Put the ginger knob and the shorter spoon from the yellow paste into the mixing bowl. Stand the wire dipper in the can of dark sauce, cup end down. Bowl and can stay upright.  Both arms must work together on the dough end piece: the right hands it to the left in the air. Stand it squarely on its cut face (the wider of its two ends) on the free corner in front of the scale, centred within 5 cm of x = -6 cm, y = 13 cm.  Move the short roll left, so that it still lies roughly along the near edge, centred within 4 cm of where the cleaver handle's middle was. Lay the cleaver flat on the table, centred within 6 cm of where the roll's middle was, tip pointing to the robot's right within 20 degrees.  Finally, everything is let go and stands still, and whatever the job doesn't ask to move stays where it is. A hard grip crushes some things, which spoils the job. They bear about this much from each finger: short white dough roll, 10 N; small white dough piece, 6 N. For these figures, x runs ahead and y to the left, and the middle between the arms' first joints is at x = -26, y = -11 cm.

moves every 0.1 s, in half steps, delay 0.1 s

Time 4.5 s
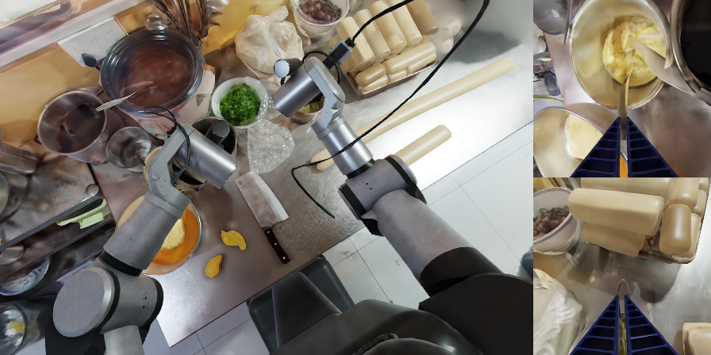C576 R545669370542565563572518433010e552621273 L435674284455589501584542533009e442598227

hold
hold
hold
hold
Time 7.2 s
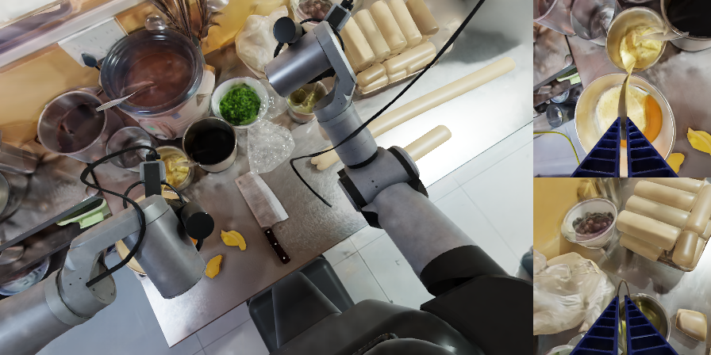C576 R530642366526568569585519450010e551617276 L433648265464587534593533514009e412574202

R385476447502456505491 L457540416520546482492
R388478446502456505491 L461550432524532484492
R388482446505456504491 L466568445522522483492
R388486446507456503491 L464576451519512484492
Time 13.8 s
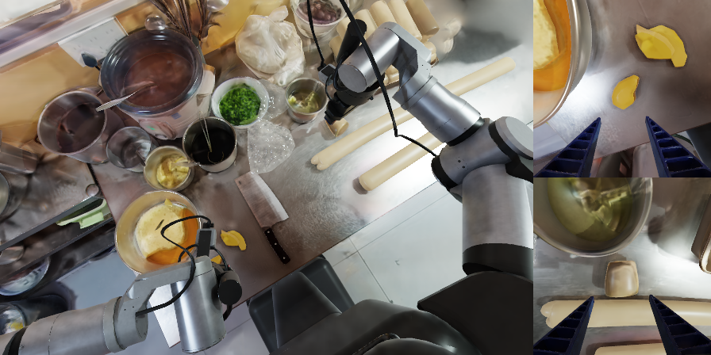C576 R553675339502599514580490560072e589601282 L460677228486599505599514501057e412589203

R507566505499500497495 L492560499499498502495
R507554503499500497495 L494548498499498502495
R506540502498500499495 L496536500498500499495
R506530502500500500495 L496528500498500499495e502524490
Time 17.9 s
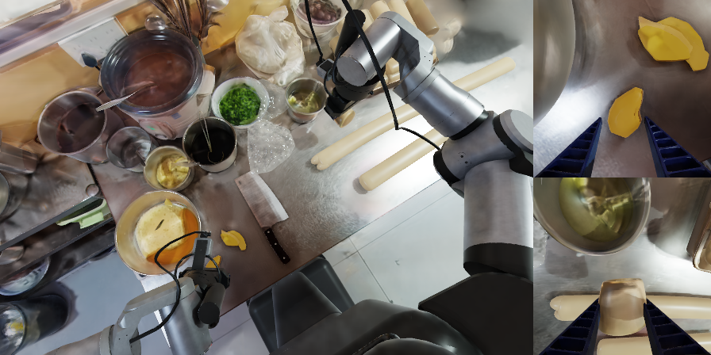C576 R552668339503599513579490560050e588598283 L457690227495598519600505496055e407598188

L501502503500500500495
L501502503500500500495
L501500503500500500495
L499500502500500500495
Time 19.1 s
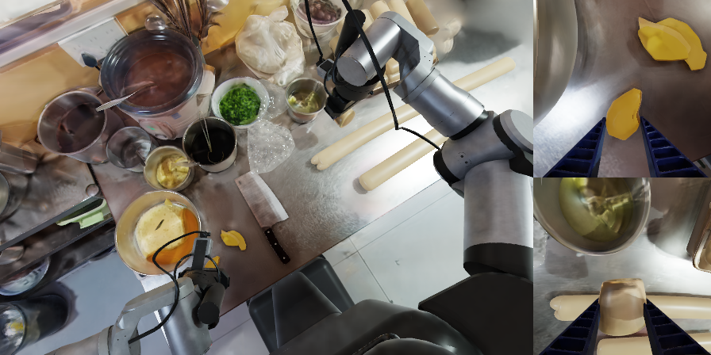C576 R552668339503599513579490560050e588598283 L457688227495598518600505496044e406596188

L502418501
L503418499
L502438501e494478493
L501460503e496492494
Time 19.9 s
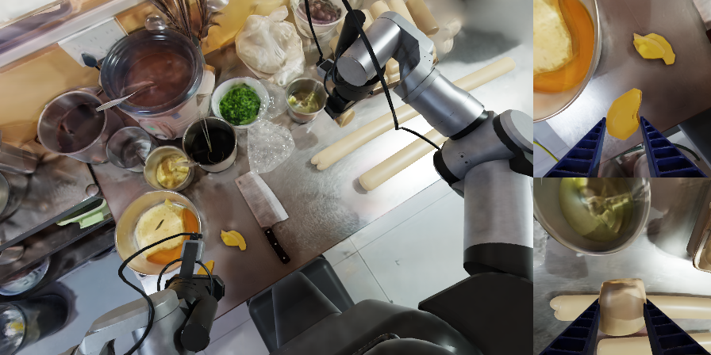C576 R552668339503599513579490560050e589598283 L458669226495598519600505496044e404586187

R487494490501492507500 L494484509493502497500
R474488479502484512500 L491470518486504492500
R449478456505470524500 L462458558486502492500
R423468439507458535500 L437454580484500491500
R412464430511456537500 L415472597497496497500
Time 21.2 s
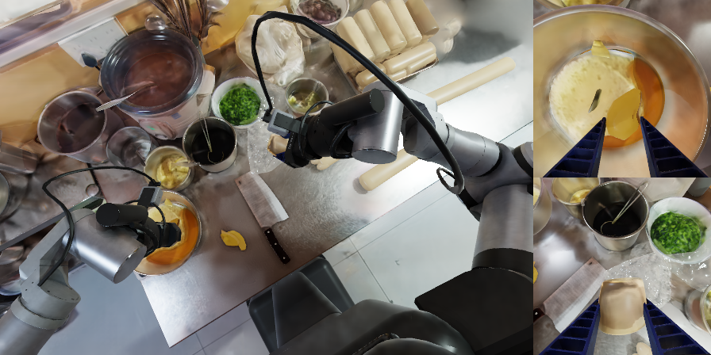C576 R501652305440578517526499597050e600607273 L431675254500599512600500495044e405589190

R389478433515478521500 L499512497500500500514
R394478436516480519500 L500504500500500500509
R399478440516482519500e437552492
R426484455512486513500e451542489 L499486497501500498500
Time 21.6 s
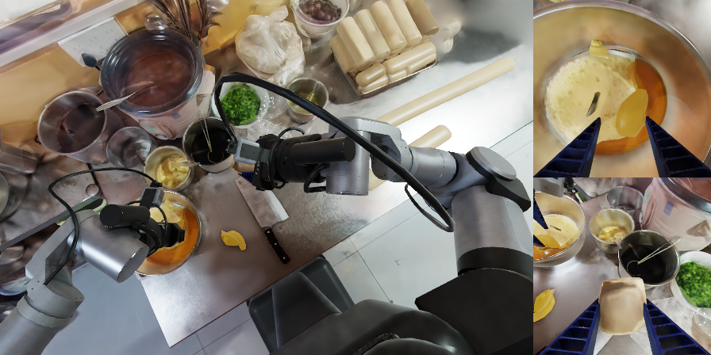C576 R478647292427566517513489599050e590615273 L431676254500599513600500495058e405589189

R454490470507492509500 L499470497503498497500
R479496489505498504500 L504440506512496492500
R491498494 L510420508516494487500
L529416525526488478500
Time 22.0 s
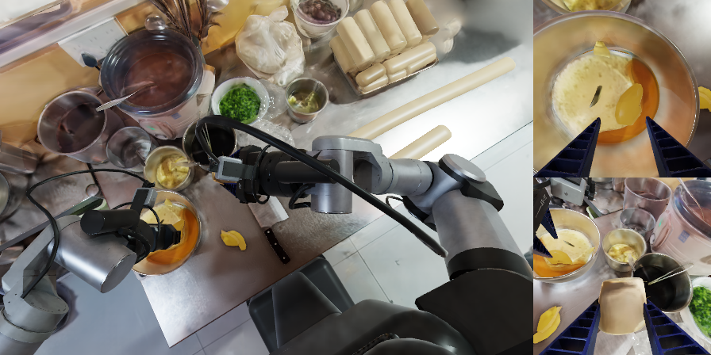C576 R470646287422561516509485599050e584621272 L432668253505598517600496498058e404586185

L547420538534484469500e487490441
L566438546539484457500e491512438
L576452552543482453500
L580458552540482449500
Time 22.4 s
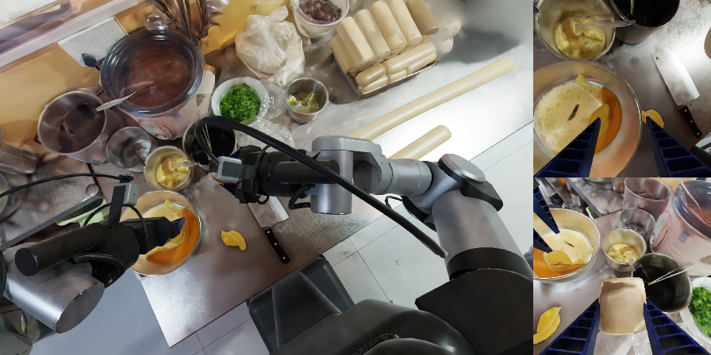C576 R470646287422561516509485598050e583621272 L443653263525586544595470505058e401585174

L580458552539484447500
L577460550537486446500
L576464546533490446500
L555474535523494460500e519572490
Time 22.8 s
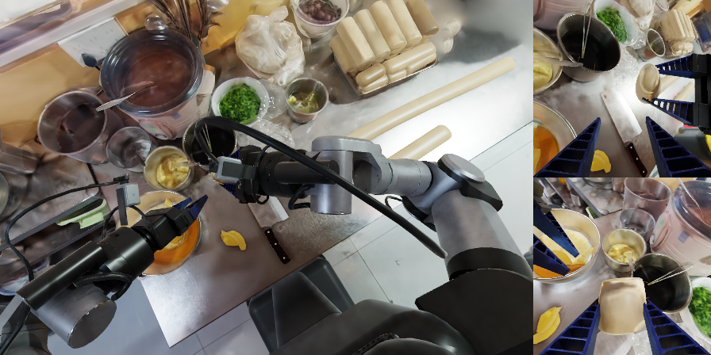C576 R470646287422561516509485598050e583621272 L460643274548555569576435500058e402593166

L531484524515494474500e519558495
L512490513507496488500
L503498503
hold
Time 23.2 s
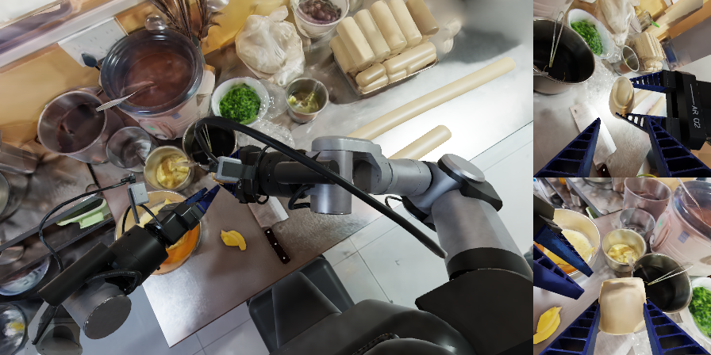C576 R470646287422561516509485598050e583621272 L466641278553540574564424495058e405603166

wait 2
L509506515
L517514528498498499500
L524522536496498498495
L529526540496498498495
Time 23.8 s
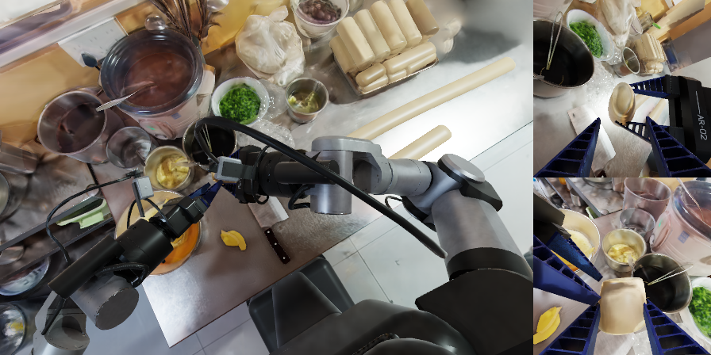C576 R470646287422561516509485598050e583621272 L468642282553540575564423497057e406605169

L523522533497498501495
L517516522499500502495
L508508512500500500495
L505506504500500500495
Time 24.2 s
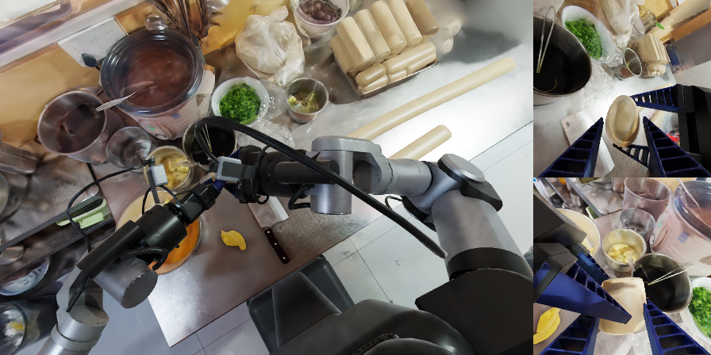C576 R470646287422561516509485598050e583621272 L472645289552541575564423498050e409609176

L502504501500500500495
L502502501500500500495
L500502500500500500495
L501502498500500500495
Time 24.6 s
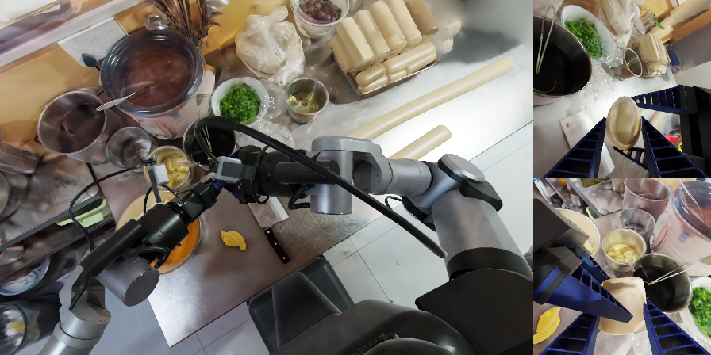C576 R470646287422561516509485598050e583621272 L473646289552541575564423498043e409609177

L501502498500500500495
L503500499500500500495
L503500499500500500495
L503498499500502500495
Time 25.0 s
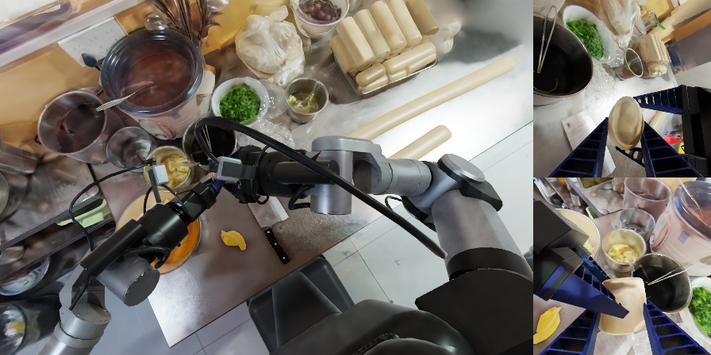C576 R470646287422561516509485598050e583621272 L472646289551541575564423498037e409609177

L503498499500502500495
L502498501500500500495
L502498501500500500508
hold
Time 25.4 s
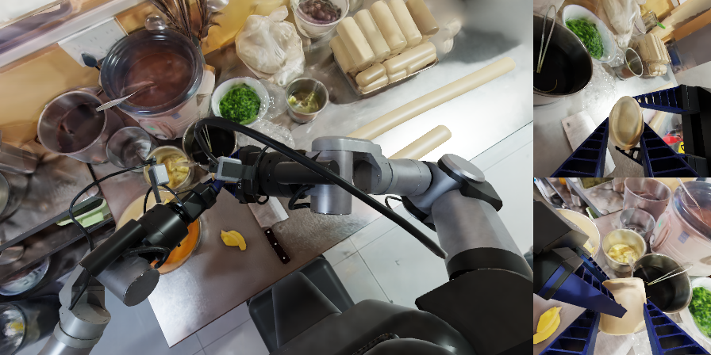C576 R470645287422561516509485598050e583621272 L472646289552542575564423498035e409609177

hold
R502500501500500500523
R503500499500500500523
R503500499500500500513 L496502500
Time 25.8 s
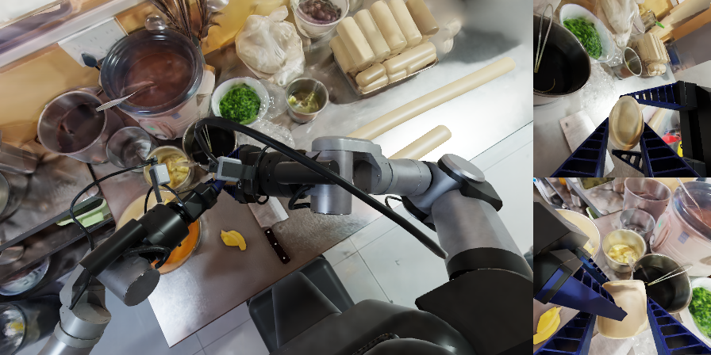C576 R469645287422561516509485598064e583621272 L473646289552541575564423498035e409609177

L496502500
R516490498 L496502500
R528480494 L496502500
R542478498488506493500 L495510485502502505500
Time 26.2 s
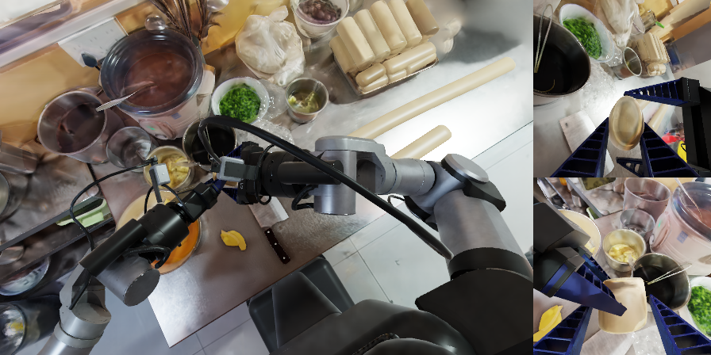C576 R471644287422561516509485598072e584620272 L473646289552541575564423498035e409609176

R552482499476514486500 L493516469503504510500
R529512518460530471500 L490532433504508521500
R505548526445542460500 L486540406509512532500
R508566497451548456500 L487550387509516536500
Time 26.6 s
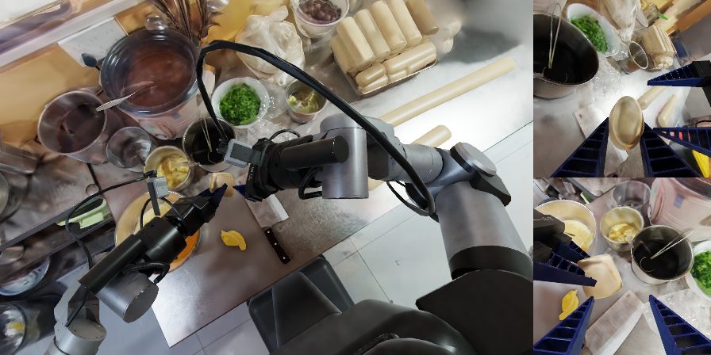C576 R479645288435576511525507597072e581615276 L470650280549545574573432492035e407607169

R527576466459552453500 L488550385509518536500
R537570429473544461495 L487550383509518536500
R546562413486538466495 L487550383507518535500e507464412
R548560398490532470495e474506496 L485550384507520535500
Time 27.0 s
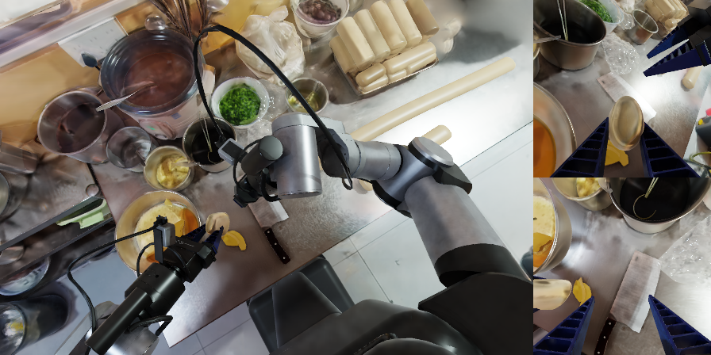C576 R485660279464593507562518576069e566616278 L466661256545553572587457477035e406599151

R549560399492532471495e474504496 L482548385507520535500
R550556408497528471495 L469544386507522537500
R544554408496528473495 L459538388507524537500
R534540432497520480495 L441532394507526542500
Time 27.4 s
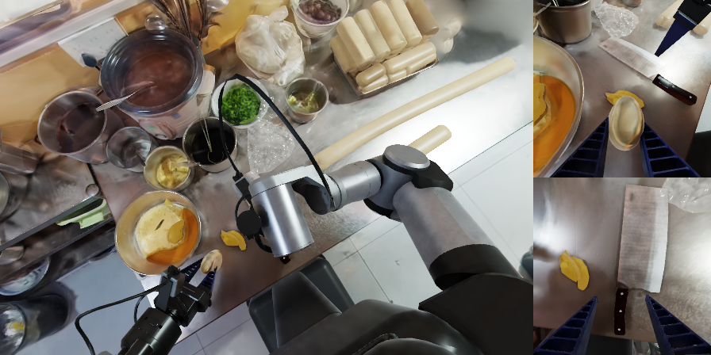C576 R495672259487599508582507556062e560619276 L460670233540560569590484460035e408588137

R523524460501510487495e480488507 L431528399507526542500
R509510482500504494495e488480513 L428534411505524536500
R503504497501500498495 L432540418502520531500
R500500504502500501495 L451546450500510517500
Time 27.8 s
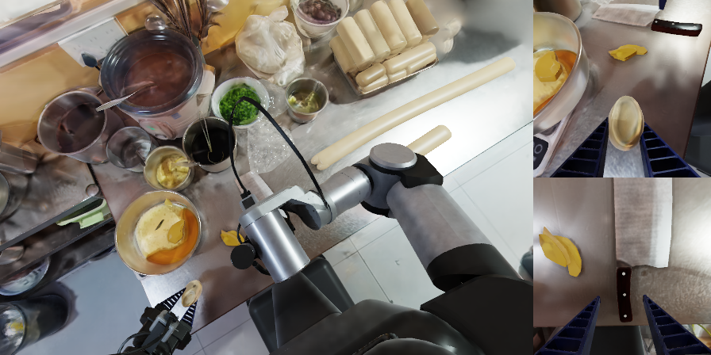C576 R499676250495600507587501550056e556618276 L449676215536567566583509445035e411575131

R501500503500500500495e496470520 L473552476
Re494460526 L489538495
R500500504 L496528498
L499514502502502501527
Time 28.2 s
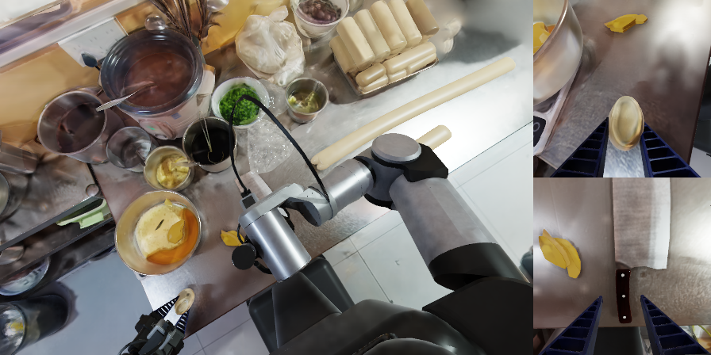C576 R499676251495600508587501550050e555613280 L442685208533569564580516441035e411578130

Re494462521 L500506500500500500527
Re493460523 L500502500500500500516
R501498507
hold
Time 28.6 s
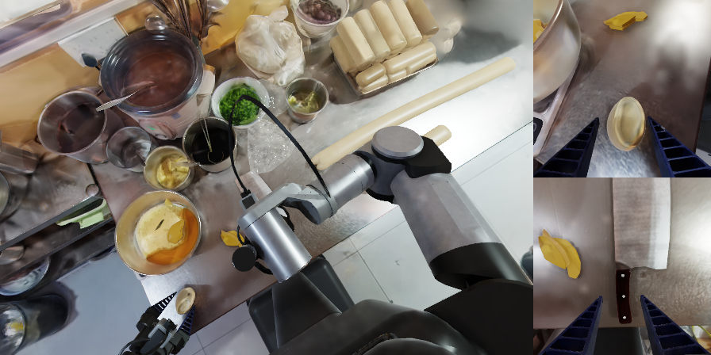C576 R499676251495600508587500550050e555610281 L442686209534569564579516441062e411579130

hold
hold
hold
hold
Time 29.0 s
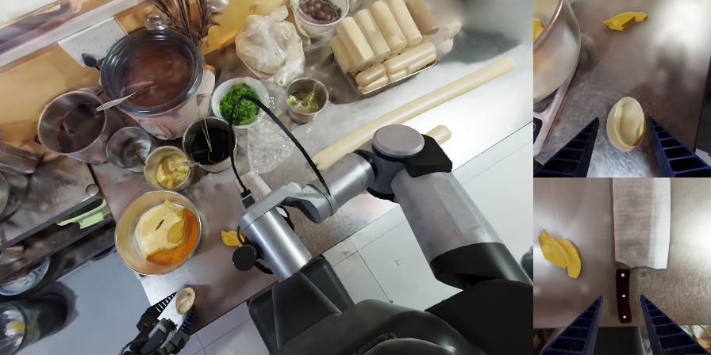C576 R499676251495600507587501550050e555609282 L442686209534569564579516441062e411580130

hold
hold
hold
R499520502 L495492491
R501540503 L490482483
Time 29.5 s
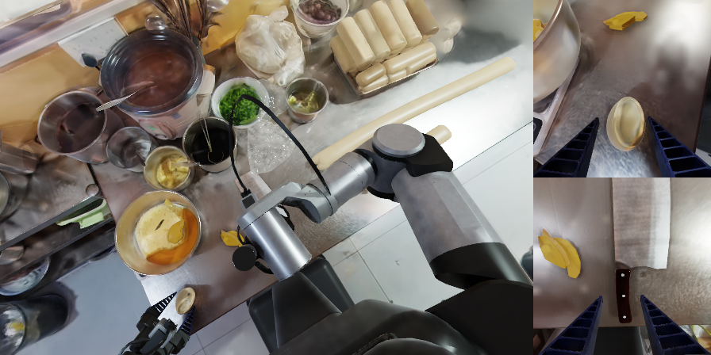C576 R499677251495600507587501550050e555609282 L442686208534569564579516441062e411578130

R503556503 L479466468
R502564505e503506497 L472452456
R501552503e498500499 L453460457498500499517
R501536507 L439470464498500499517
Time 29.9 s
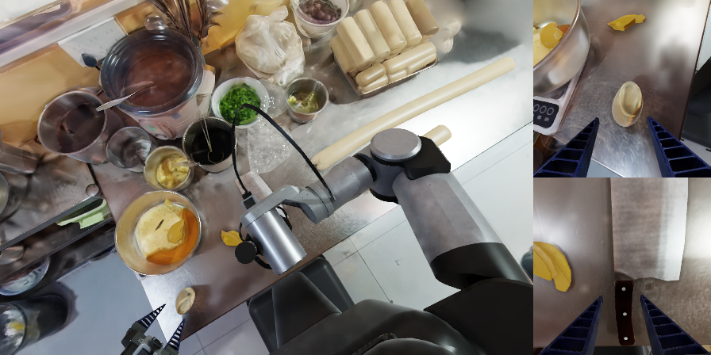C576 R499688252495600507587501550050e556612281 L436679202534569564579516441066e411568132

R499520502502500501460 L443484475499500502515
R502510496500500500460 L463494479497500501507e483478558
R500502496500498500464 L483498489
R497500497500498500474 L494500498
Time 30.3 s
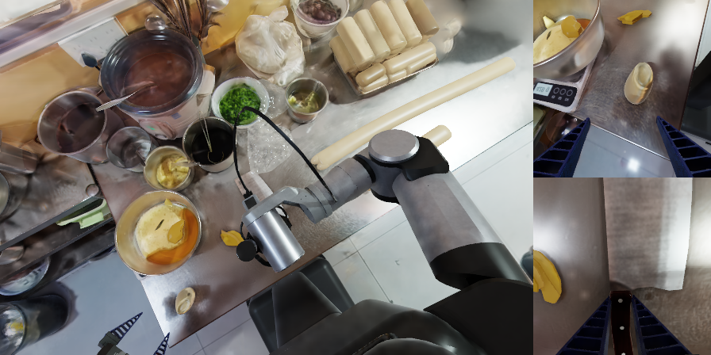C576 R499692253495600508587500549028e556612281 L427675197534569564579516441084e407559145

R497502497500500500473
R499502497500500500473
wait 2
R499482497
R499464497
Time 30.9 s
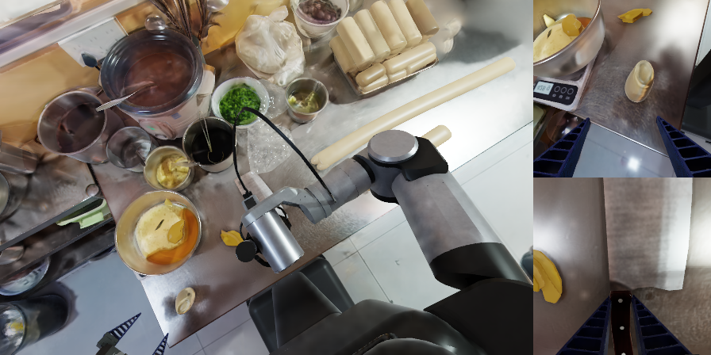C576 R499691252496600508587500549028e556612281 L426675197534569564579516441084e406559146

R492446510497518501490
R488438523497536501490
R482460538499556502490
R478484543499568502490e499484508
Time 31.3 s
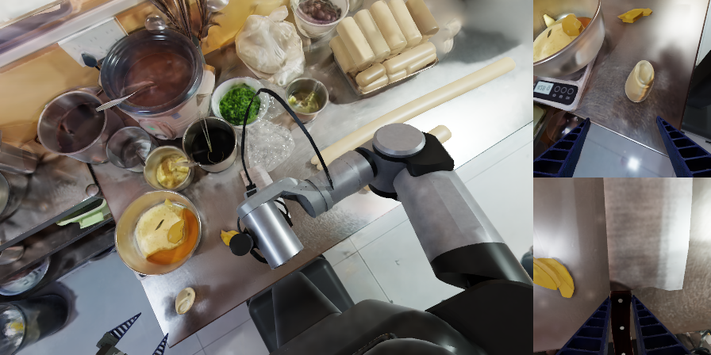C576 R498682255497600507595500532028e555609282 L426675197534569564579516441084e406559146

R484498545498572499490e498488506
R481496546500572500490
R480498544500574500490
R481498542499572497490
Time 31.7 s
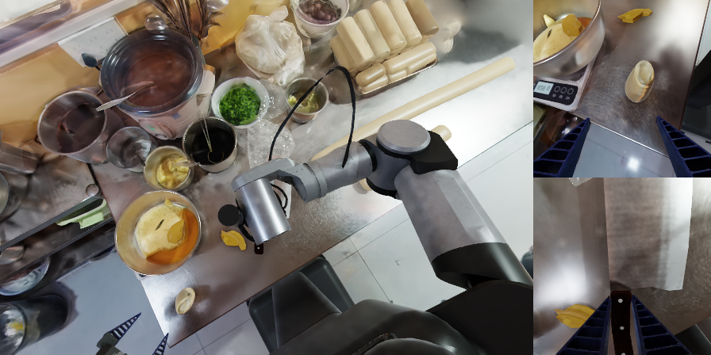C576 R494681264501600507598500478028e555607283 L426675197534569564579516441084e406559146

R482498544501572498490
R483498543501574498490e488490504
R483500541503572499490e486488503
R480500544504570500490
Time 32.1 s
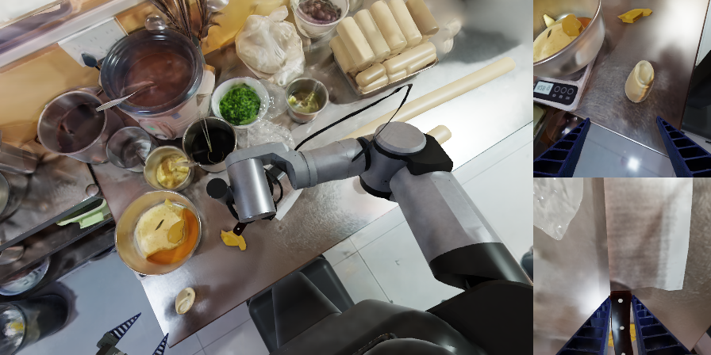C576 R491681272506600505571499430028e553608282 L426675197534569564579516441084e406559146

R486526529503542499490
R492552514501518498490
R500550500500506500490
R503534499
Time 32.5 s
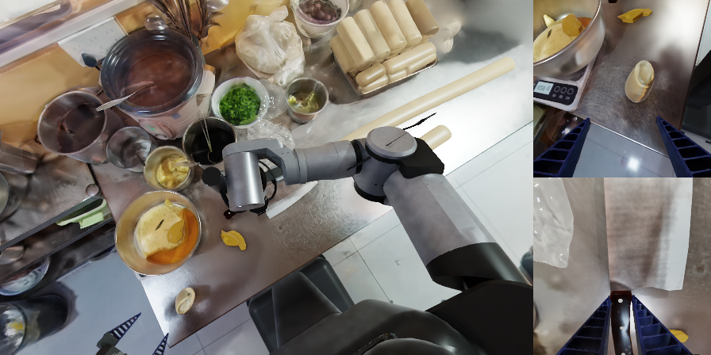C576 R488688277508600505550500413028e551610281 L426675197534569564579516441084e406559146

R500516500500500500523e499496502
R500506500500500500523e496492505
R499498502500500500519
hold
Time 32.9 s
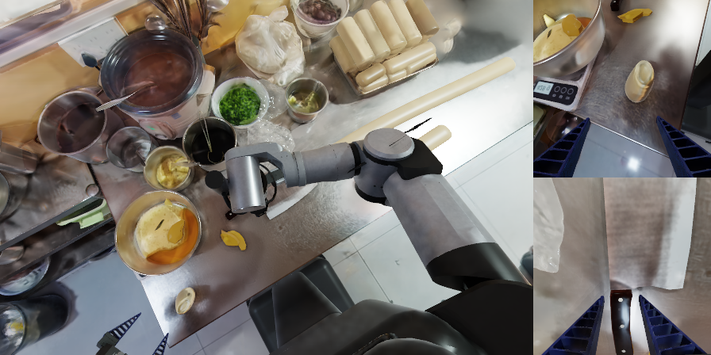C576 R488692277508600505550500413047e551610280 L426675197534569564579516441084e406559146

hold
hold
hold
hold
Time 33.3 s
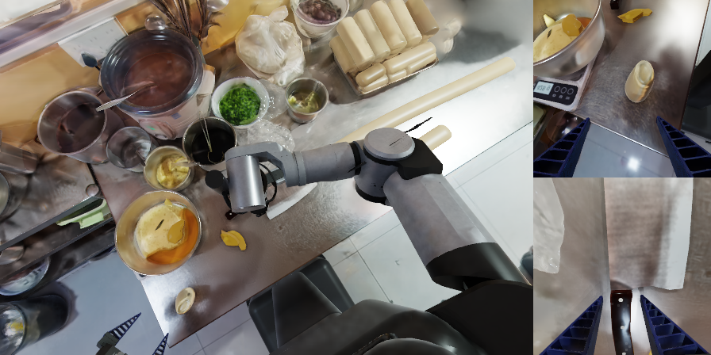C576 R488691277508600505550500413049e551610281 L426675197534569564579516441084e406559146

R500482500
R499464502
R515442506
R531426508
R569448521501498503507
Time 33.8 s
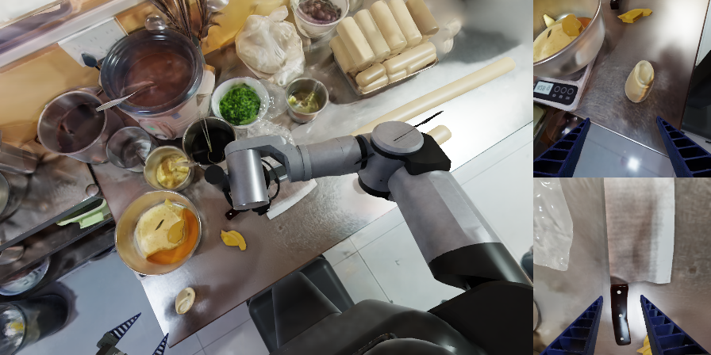C576 R491683278508600504549499413049e555607283 L426675197534569564579516441084e406559146

R601476528498498504507
R624494529497500501509
R619492526498498504506e626462497
R619492526498498504508e624456486
